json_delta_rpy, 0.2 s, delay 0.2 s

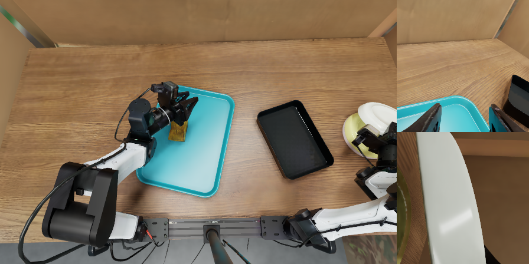R 305 -587 119, 88 -45 -12, 11 -5 99, 14. L 399 69 173, 66 -73 -17, -66 -67 35, 40. Camera 66 36 788, 33 1 -94, -2 -100 -2

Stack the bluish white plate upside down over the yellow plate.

{"right": {"position": {"x": -2.9, "y": -0.1, "z": -7.3}, "rotation": {"roll": -0.5, "pitch": -0.6, "yaw": 0.0}, "grip": 0.00}, "left": {"grip": 0.43}}
